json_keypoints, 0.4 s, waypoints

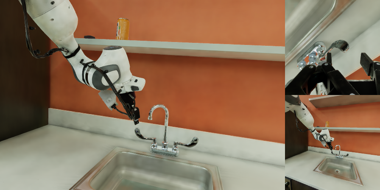R 718 -105 163, 45 -13 -88, 65 73 22, 50. Camera -79 -378 402, 95 28 -15, 30 -95 7
{"arm": {"points": [664.1, -88.9, 268.7, 695.8, -130.1, 155.0, 741.2, -78.9, 170.8]}}

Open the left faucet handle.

{"arm": {"points": [708.2, -87.3, 208.9, 734.7, -130.1, 94.5, 786.5, -86.5, 111.6]}}
